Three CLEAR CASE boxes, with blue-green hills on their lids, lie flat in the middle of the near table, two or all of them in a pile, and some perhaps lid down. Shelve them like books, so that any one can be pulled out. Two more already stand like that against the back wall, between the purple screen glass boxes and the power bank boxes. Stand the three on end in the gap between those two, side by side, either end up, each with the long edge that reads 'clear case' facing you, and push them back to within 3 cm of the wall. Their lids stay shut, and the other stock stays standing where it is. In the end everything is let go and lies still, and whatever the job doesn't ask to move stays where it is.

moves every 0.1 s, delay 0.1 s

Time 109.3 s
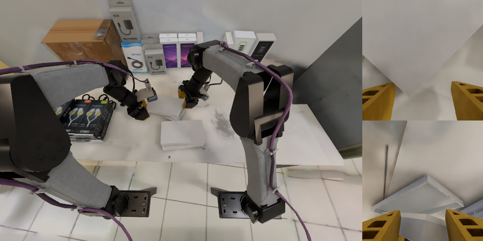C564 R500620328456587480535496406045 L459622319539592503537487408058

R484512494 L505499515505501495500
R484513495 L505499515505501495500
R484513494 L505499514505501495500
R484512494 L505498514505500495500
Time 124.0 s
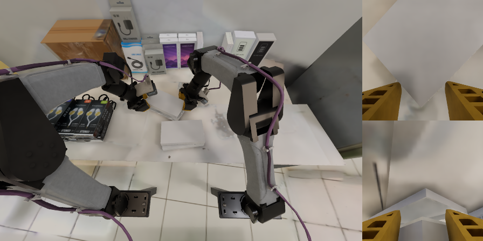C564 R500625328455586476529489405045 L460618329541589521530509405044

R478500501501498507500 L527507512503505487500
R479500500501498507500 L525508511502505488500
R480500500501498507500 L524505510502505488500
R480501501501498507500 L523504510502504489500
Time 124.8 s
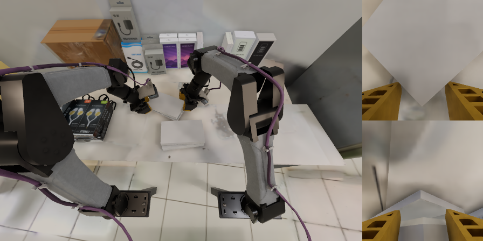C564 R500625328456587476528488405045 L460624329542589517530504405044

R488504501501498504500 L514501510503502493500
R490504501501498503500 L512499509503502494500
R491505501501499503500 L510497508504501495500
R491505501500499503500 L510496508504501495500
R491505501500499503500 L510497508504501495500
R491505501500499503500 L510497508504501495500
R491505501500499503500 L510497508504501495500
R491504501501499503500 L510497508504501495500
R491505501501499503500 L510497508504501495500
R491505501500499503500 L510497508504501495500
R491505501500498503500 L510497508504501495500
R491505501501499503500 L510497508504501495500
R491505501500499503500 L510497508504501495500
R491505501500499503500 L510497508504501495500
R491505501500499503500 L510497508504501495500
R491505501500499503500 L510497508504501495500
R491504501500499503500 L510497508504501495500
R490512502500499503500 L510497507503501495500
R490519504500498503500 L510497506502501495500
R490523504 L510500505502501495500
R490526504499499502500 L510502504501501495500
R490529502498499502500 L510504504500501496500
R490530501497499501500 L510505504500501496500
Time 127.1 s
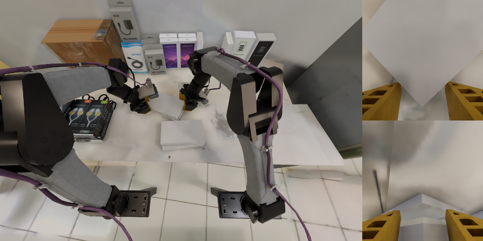C564 R501627328456587475528487405045 L461624329543589516529503405044

R491529500497499501500 L509506504500501496500
R491530500497499501500 L509507504500501496500
R491533499496499501500 L509508503499501496500
R491535498496499501500 L509508503499501496500
R491534498496499501500 L509508503499501496500
R492534498496499501500 L509508503499501496500
R494528499497499500507 L506506502500501496507
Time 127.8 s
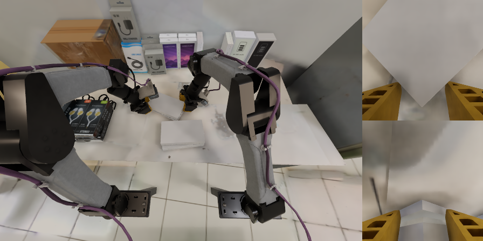C564 R501628328456586475528487405046 L461625329543589516529503404046

R496523500498499500507 L504505502501501497507
R497518500 L502504501
R498517499 L501503503
R499514499499500499508 L499502503502500499508
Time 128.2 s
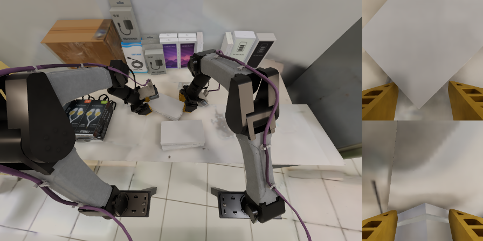C564 R500629328455586475528487405052 L461625329544589515529502404051

R500511499500500499508 L498501502502500500508
R502508499500500499505 L496500503503499500505
R504506498 L495497505504499501500
R505502498 L494497505504499501500
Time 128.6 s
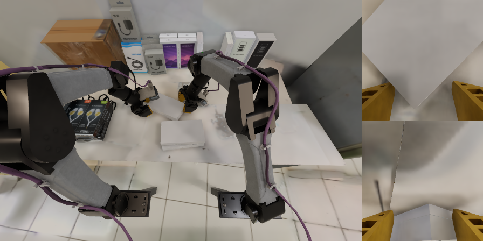C564 R500629329454586476528489405060 L461626328544589514528501404060

R505501498 L493497505505499501500
R505501498 L493497505504499501500
R505501498 L493496505504499501500
R505501499 L493496505504498501500
R505502499 L493496505504498501500
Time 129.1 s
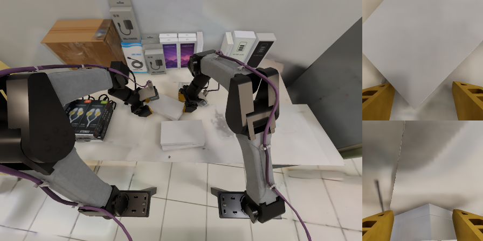C564 R500629329454586476528489405060 L461626328544589514528501404060

R505502499 L493496505504498501500
R505502499 L493496505504498501500
R504502499 L494496505503498501500
R504502499 L494496505503498501500
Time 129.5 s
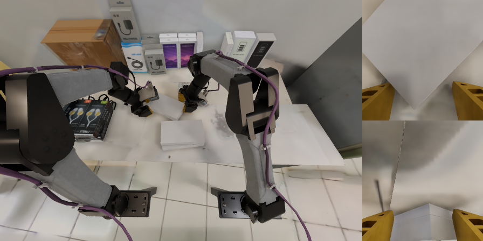C564 R500629329454586476529489405060 L461626328545588515528502404060

R504502499 L494496504502498502500
R504502499 L494496504502499502500
R504501499 L494496504502499502500
R504501499 L494496504502499502500
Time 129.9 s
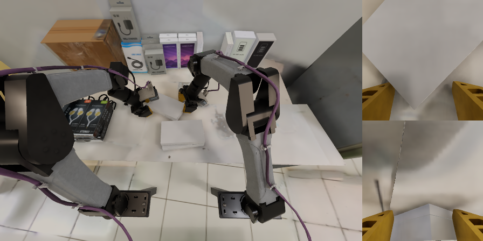C564 R500629329454586476529489405060 L461626328545588515528503404060

R504501500 L495496504
R504501499 L496497504
R504501500 L496497504
R504501500 L497498504
R504501500 L497499504
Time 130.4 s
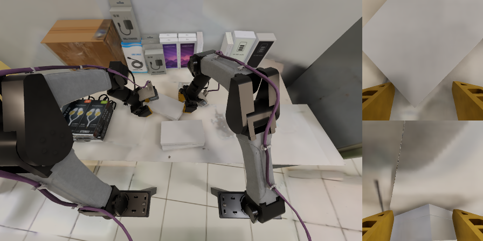C564 R500629329454586476529489405060 L461625328545588516528503404060

R503501500 L497500504
R503501499 L497500504
R503501499 L497500504
R503501499 L497500504
R502501499 L497500504
R502501499 L497500504
R502501499 L498500504
R502501499 L498500504
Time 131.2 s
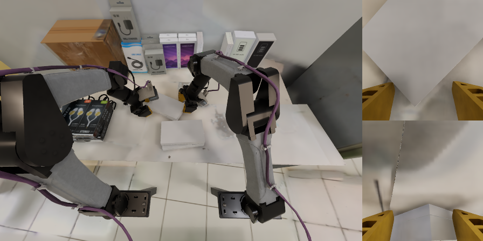C564 R500629329454586476529489405060 L461625328544588516528504404060

R502501499 L498500503
R502501499 L499500502
R502501499
hold
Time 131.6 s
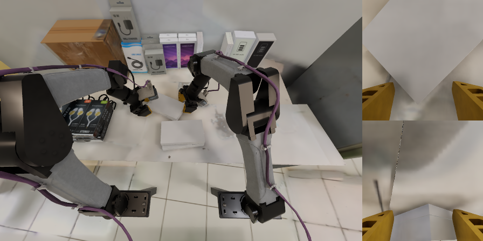C564 R500629329454586476529489405060 L460625328544588517528504404060

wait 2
R501496498
R501491497
R501491497
R501492500
R501493502
R501495503
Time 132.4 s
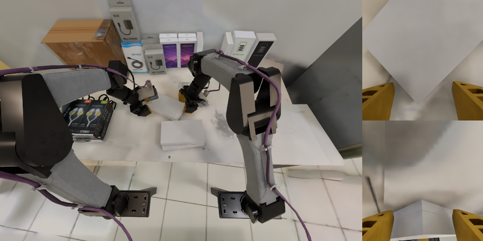C564 R500628327455585474528487405060 L460625328544588517528504404060

R500496503
R500496503503500499500
R500496503503500499500
R500497503
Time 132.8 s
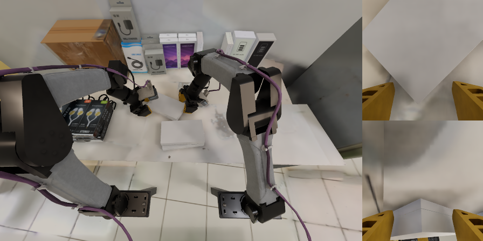C564 R500626328455586475528488405060 L460625328544588517528504404060

R500500503
R500503502
R499503502
R499503502
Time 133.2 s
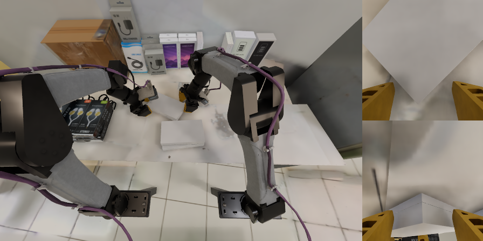C564 R501626328455586476528488405060 L460625328544588517528504404060

R499503501
R499502501
R499502501
R499502501
R499502500
R499502500
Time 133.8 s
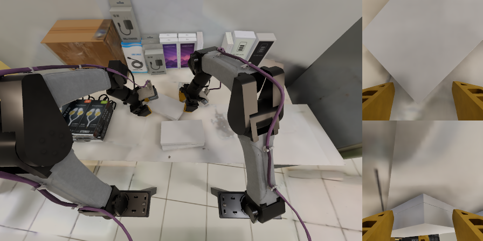C564 R501626328455586477529489405060 L460625328544588517528504404060

R499502500
R500502499
R500502499
R500502499499500500490 L500501500500500500490
R500502499499500500490 L500501500500500500490
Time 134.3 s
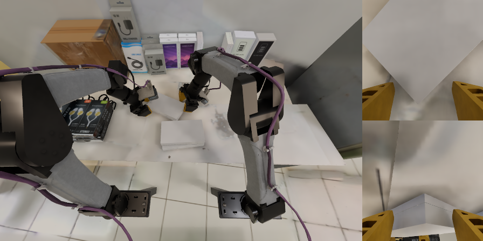C564 R501626328455586477529490405056 L460625328544588517528504404056

R500502499499500500494 L500501500500500500494
R500502499
hold
R500502499
R496500499500500502494 L504500499500500498494
R493499499500500503494 L507499499500501497494
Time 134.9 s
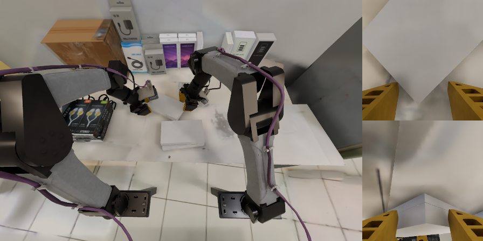C564 R501626328455586477529489405047 L460625329543588517528505404046

R488498499500499505500 L511498498500502495500
R483496500501499507500 L515497496499503493500
R483493500502499507500 L514497496499503494500
R483489501503499507500 L514497496499502494500
R483487501503499508500 L514497496499502494500
R483484502504499508500 L514497496499502494500
R483483502504499508500 L514497496499502494500
R486484502504499507500 L511498496499502495500
R489485502504499505500 L508499497499501496500
R490486502504499505500 L506499497499501497500
R490486502504499505500 L507499497499501496500
R489486502504499505500 L507499497499501496500
R489486502504499505500 L507499497499501496500
R490485502504499505500 L507499497499501497500
R490486502504500505500 L507499497499501497500
R490486502503500505500 L507499498499501497500
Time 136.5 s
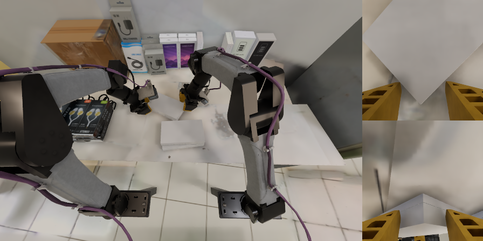C564 R501626328456587477529489405045 L460625329543588518529505404045

R491487502503500505500 L506499498499502497500
R491490501502500505500 L506499497499502497500
R491493500501499504500 L506499497499502497500
R492495499500499504500 L506499497499502497500
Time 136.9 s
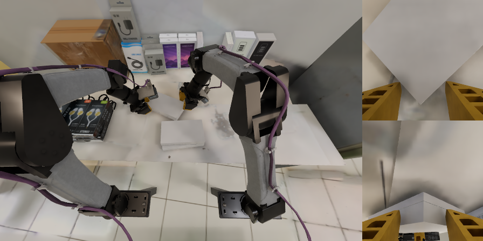C564 R500623329455587479528492404045 L460625329544588518529505405045

R492497499500499504500 L506499497499502497500
R492497499500499504500 L506499497499502497500
R493497499500499504500 L506499497499502497500
R493497500500499504500 L505499497499502498500
R493497499500499504500 L505499497499502498500
R493497499500499504500 L505499497499502498500
R493497499500499504500 L505499497499502498500
R493497499500499504500 L505499497499502498500
R493497499500499504500 L505499497499502498500
R493497500500499504500 L505499497499502498500
R491499499501498504500 L511497497500501496500
R489500499503496505500 L516495497501499495500
R492504499503493505500 L519494494501496495500
R495506500504489506500 L521494490502493496500
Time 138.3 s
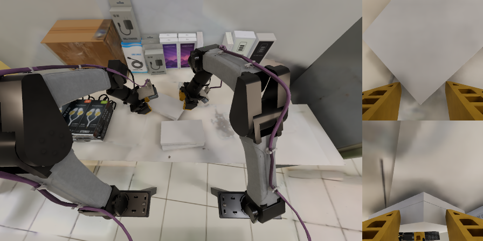C564 R501624328455587479528492404045 L461625329544587519532505405045

R498508502505486506500 L523492486502490498500
R501511501505484507500 L526492483501488498500
R501514500504483506500 L527491483500487498500
R501516500503484506500 L527491484501487498500
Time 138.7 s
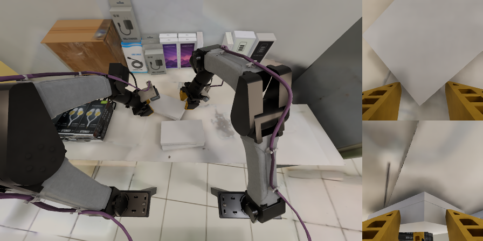C564 R503624329455587480539499408045 L463624326541588526542507410045

R500519500502485506500 L524492486501489498500
R499522500501487505500 L522492488501490498500
R500522501500491503500 L516495490500493498500
R502523502499494501500 L511497491500496499500
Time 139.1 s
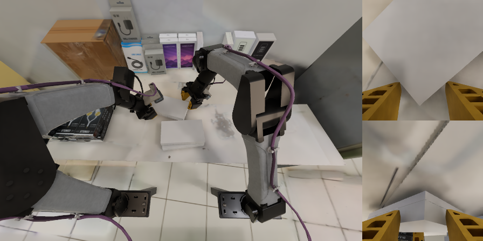C564 R505624330456587480548505413045 L466624322536589529552507415045

R503518503497497500513 L507498494500499500513
R504513504497499499513 L504499494500500501513
R511502504499498500507 L495488496496497498507
R520494503502496502500 L485477499493494496500
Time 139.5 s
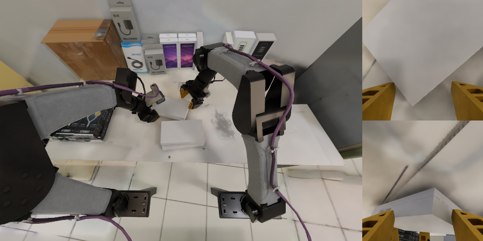C564 R504622332454587482551509415058 L467624320538589525553502415058

R526488503504494504500 L480468502490492493500
R532481503507494505500 L475464508490490493500
R537487502512492503490 L470477508487487496493
R544500500513492501490 L465496502481484498493
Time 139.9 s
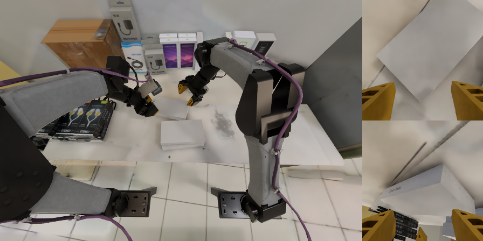C564 R503613332444582487555525420054 L468610324551583523554490417055

R543516497514491501485 L468512499476483498488
R539525498516490501490 L471516500474482498492
R536527500518489502485 L471514503475482498489
R534524503520489503490 L471512505476482498492
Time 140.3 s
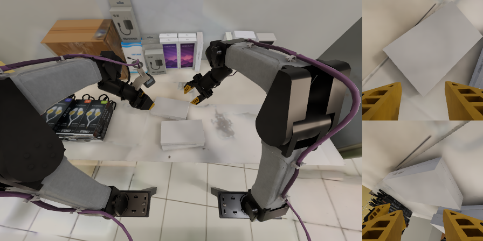C564 R507611329436576493558543431035 L466611325559580511559466427041

R534521505522489503485 L472512504476482498488
R534520504522490504490 L472513503475482498492
R533520504522490504485 L473514502474482498489
R532521503522490504490 L473514501473483498492
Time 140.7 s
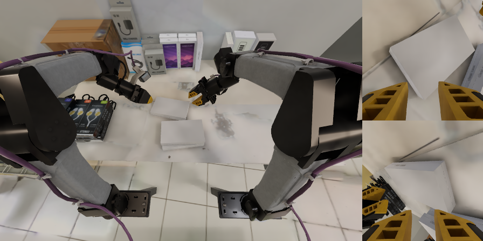C564 R510611327426568501558564450015 L464612329568573504562446443026

R531521503522490504485 L473514500473483498488
R531522501522491504490 L474514500472484497492
R528521503515494500500 L474514498473485498490
R526520504509498497500 L475514497474486498494
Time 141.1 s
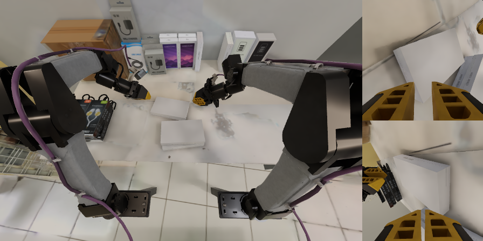C564 R513611326418557506553580473000 L462613333577563499559427465009

R523520505504501494500 L476514494477489500500
R523522503501502493500 L477513495477490500492
R525524502499504492500 L477514496477490500492
R525525501498504491500 L477515495478491501500
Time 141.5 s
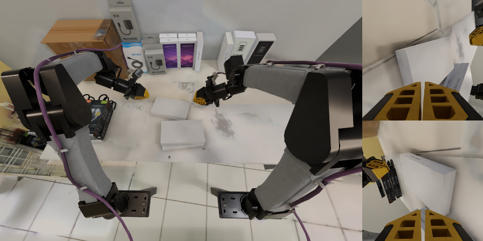C564 R513611327416555507552582478000 L462613335583556497555419479000

R522524501497504491500 L477515490482493504500
R516520501497503492500 L478514488486496506500
R510518499496502492500 L479513488489498508500
R506516498496501494500 L479514489490499509500
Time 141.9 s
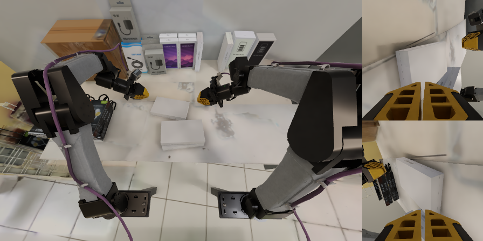C564 R517613328419557510555581478000 L461613335585552497551415488000

R504514498496501496500 L479515489490499509500
R502511497496501498500 L479515490491499509500
R501509498496501499500 L480516490492500509500
R500505498497501500500 L485516491494501510500
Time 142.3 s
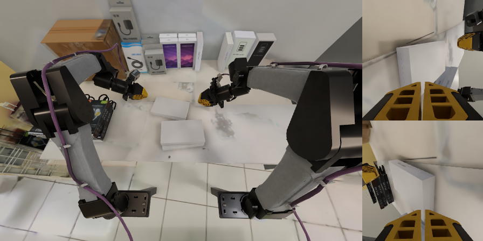C564 R518616328421561509558578476000 L458613335585552497552415495000

R500502499 L490514492496503509500
L494510494497503508500
L496508495498503506500
L498505497499502504500
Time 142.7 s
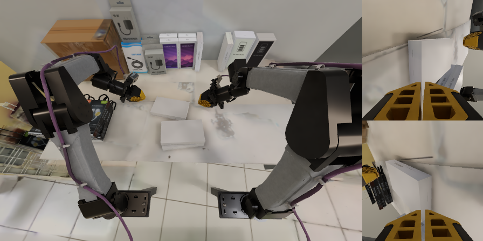C564 R518616328421561509558578476000 L456615333582556494556417496000

L499503499
hold
hold
hold
